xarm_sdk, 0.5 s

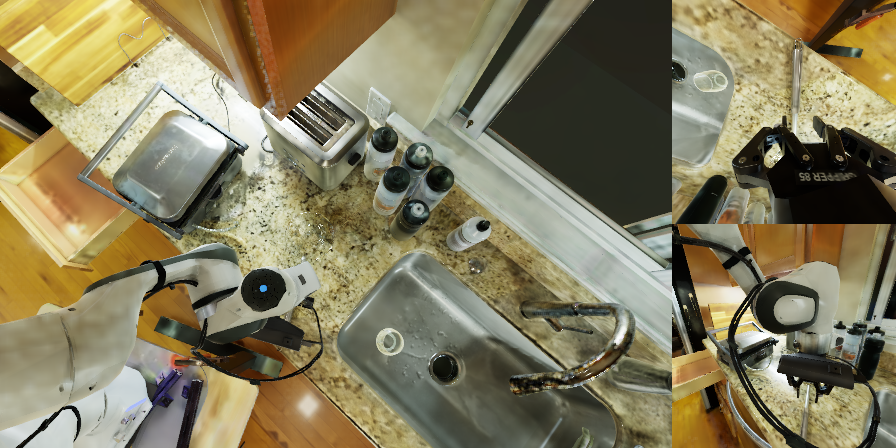R 381 -339 84, 0 0 -100, -9 100 0, 47. Camera 388 -459 1001, 23 8 -97, 34 -94 0
arm.set_servo_cartesian([381.2, -338.6, 84.4, -179.7, -0.2, -175.0])
arm.set_gripper_position(480)

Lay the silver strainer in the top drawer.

arm.set_servo_cartesian([379.0, -338.9, 45.5, -179.9, -0.3, -173.9])
arm.set_gripper_position(486)
